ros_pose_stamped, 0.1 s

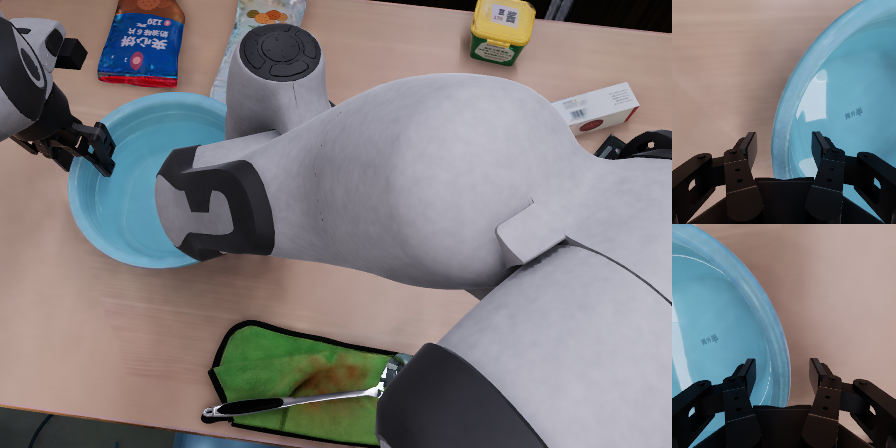R 417 154 81, 1 17 -99, -8 -98 -17, 49. L 437 387 83, -2 -18 -98, -7 -98 18, 49. Camera 60 -1 888, 39 6 -92, 15 -99 0
right_pose: {position: {x: 0.4169, y: 0.1544, z: 0.0815}, orientation: {x: -0.996, y: 0.042, z: 0.000, w: 0.083}}
right_gripper: {position: 0.0489}
left_pose: {position: {x: 0.4365, y: 0.3867, z: 0.0829}, orientation: {x: 0.995, y: -0.035, z: -0.008, w: 0.089}}
left_gripper: {position: 0.0493}

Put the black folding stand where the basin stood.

right_pose: {position: {x: 0.4181, y: 0.1549, z: 0.0877}, orientation: {x: -0.995, y: 0.038, z: -0.004, w: 0.087}}
right_gripper: {position: 0.0492}
left_pose: {position: {x: 0.4383, y: 0.3867, z: 0.0887}, orientation: {x: 0.995, y: -0.042, z: -0.004, w: 0.090}}
left_gripper: {position: 0.0492}
